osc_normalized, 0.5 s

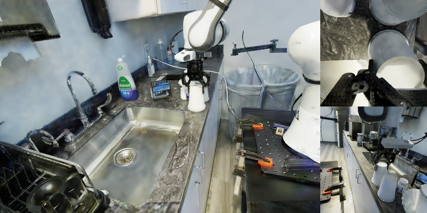R 412 -166 88, 0 -1 -100, -100 5 0, 67. Camera 277 564 431, 37 -80 -48, -93 -35 -14

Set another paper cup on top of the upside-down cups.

[0.000, -0.004, 0.582, 0.004, -0.002, -0.001, -0.52]
